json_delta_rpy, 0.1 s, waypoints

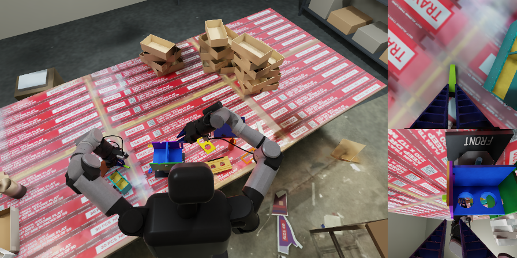R 416 34 196, 2 71 -70, -100 4 0, 24. L 377 370 14, -15 -40 -91, -93 36 0, 12. Camera -200 -37 1220, 55 -1 -83, -6 -100 -3

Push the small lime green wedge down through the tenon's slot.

{"right": {"position": {"x": 0.0, "y": 0.0, "z": -0.5}, "rotation": {"roll": -0.1, "pitch": -0.7, "yaw": -0.6}}, "left": {"position": {"x": 0.0, "y": 0.1, "z": 0.0}, "rotation": {"roll": 0.3, "pitch": -0.5, "yaw": 0.0}, "grip": 0.00}}
